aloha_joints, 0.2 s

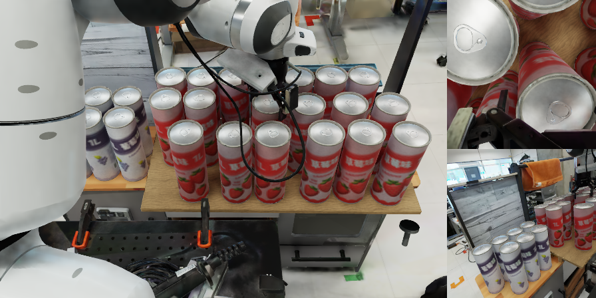R joints -12 30 -13 -109 9 138 15, 571 -253 258, -2 1 -100, 70 71 -1, 88. Camera -131 -209 908, 66 6 -75, 5 -100 -4
[-0.207, 0.524, -0.223, -1.904, 0.152, 2.406, 0.262, 1.00]

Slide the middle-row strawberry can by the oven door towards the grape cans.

[-0.213, 0.548, -0.215, -1.891, 0.163, 2.433, 0.253, 1.00]
